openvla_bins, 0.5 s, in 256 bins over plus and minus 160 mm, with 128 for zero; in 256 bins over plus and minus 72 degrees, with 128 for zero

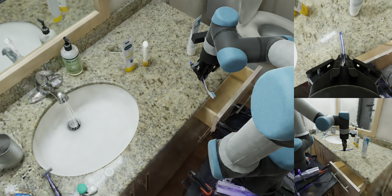R 213 -86 1093, -8 54 84, 94 -23 24, 10. Camera 921, 0 -57 -82

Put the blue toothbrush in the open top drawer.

193 136 135 126 164 200 0
